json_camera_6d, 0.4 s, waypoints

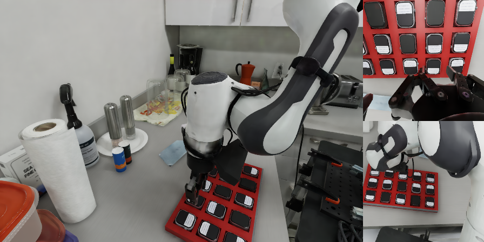R 47 209 509, -2 87 49, -47 42 -78, 56. Camera 483, 2 -88 -48
{"arm": {"position": [0.047, 0.209, 0.509], "rotation": [0.883, 0.245, -0.399, -0.468, 0.422, -0.777], "gripper": 0.056}}

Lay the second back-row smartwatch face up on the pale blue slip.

{"arm": {"position": [0.042, 0.231, 0.526], "rotation": [0.894, 0.230, -0.385, -0.448, 0.419, -0.790], "gripper": 0.056}}
